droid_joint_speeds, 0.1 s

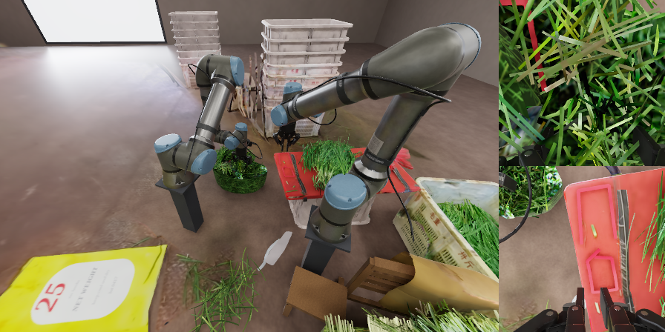R joints -31 -88 -128 -55 91 41, 317 -87 141, 1 -1 -100, 30 -95 2, 20. L joints -91 -140 -126 -5 91 0, 440 221 -174, -1 0 -100, -3 -100 0, 82. Camera -533 -241 745, 70 29 -65, 38 -92 0

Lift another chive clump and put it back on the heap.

[0.00, 0.00, 0.00, 0.00, 0.00, 0.00, 0.77, 0.00, 0.40, -0.10, -0.30, 0.00, 0.00, 0.06]
